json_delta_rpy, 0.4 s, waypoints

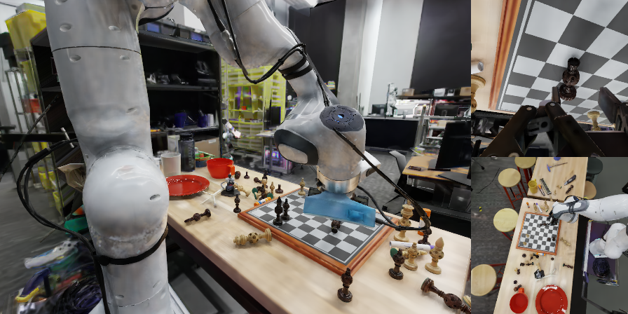R 491 -139 85, 54 20 -82, -35 94 0, 45. Camera -97 -389 391, 64 73 -24, 75 -66 0

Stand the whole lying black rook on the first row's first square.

{"arm": {"position": {"x": 26.9, "y": 8.6, "z": -35.7}, "rotation": {"roll": -0.1, "pitch": 0.5, "yaw": -0.5}}}
